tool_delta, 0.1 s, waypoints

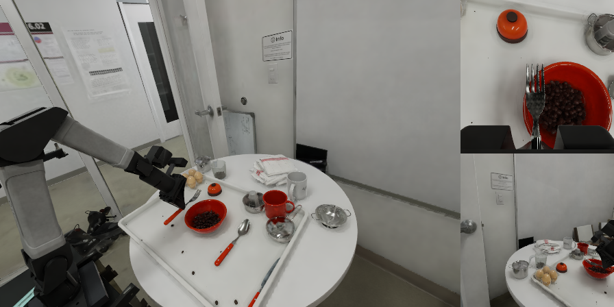R -254 468 568, 41 84 35, 81 -16 -57, 10. Camera 575, -6 44 90, 99 15 0

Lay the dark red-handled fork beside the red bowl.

R504458529497500505490
